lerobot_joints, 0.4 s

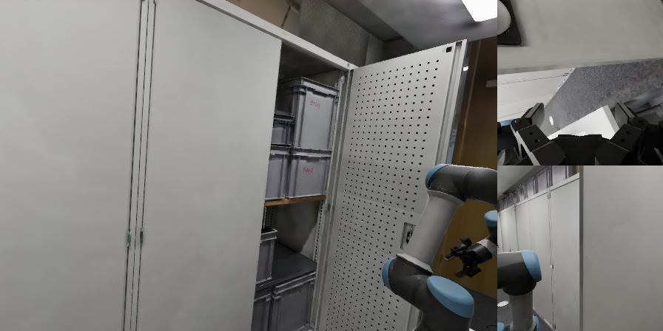R joints -286 -67 94 -68 -72 -75, 88 -445 164, 50 61 -62, -40 -47 -79, 85. Camera -175 969 638, 80 -60 -9, -59 -80 10
{"j1.pos": -286.4, "j2.pos": -66.7, "j3.pos": 94.5, "j4.pos": -68.3, "j5.pos": -72.0, "j6.pos": -74.8, "grip.pos": 100}

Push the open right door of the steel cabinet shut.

{"j1.pos": -282.6, "j2.pos": -55.8, "j3.pos": 85.5, "j4.pos": -67.3, "j5.pos": -70.0, "j6.pos": -75.0, "grip.pos": 100}
